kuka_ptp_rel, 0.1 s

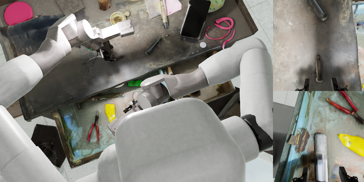R joints 49 33 -99 -116 17 55 28, 171 22 -1, -9 34 -94, 97 26 0, 55. L joints -91 20 117 -81 -54 32 -39, 435 -5 86, -3 -34 -94, -100 8 0, 40. Camera 65 40 1050, 20 -8 -98, -37 -93 0

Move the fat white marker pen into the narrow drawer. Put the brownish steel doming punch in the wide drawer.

R: PTP_REL {A1 -0.37, A2 -0.41, A3 -0.39, A4 1.02, A5 -0.22, A6 -0.78, A7 -0.34}
R: GRIP(54.3)
L: PTP_REL {A1 1.04, A2 -0.21, A3 -0.33, A4 0.13, A5 -0.68, A6 0.91, A7 1.74}
L: GRIP(40.0)
